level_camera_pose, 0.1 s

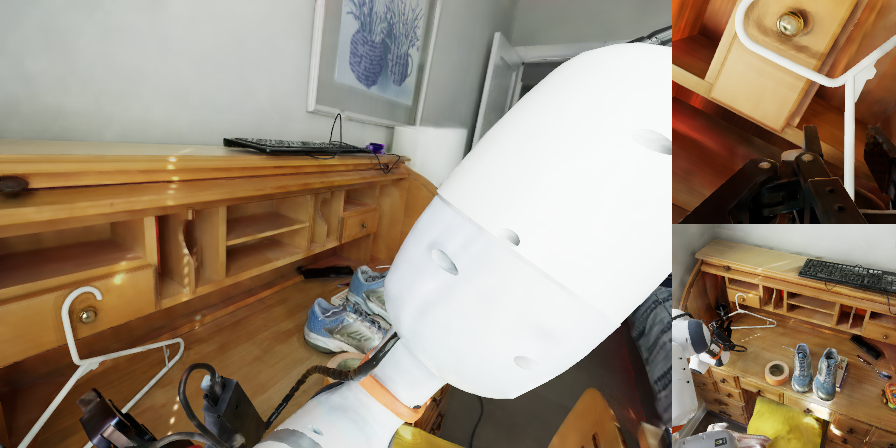R -254 341 319, -85 -10 52, 16 89 42, 32. Camera 473, 2 26 96, 100 -9 0
R436585330415490552516589542032

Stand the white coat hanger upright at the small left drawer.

R436586330415490552515589542032
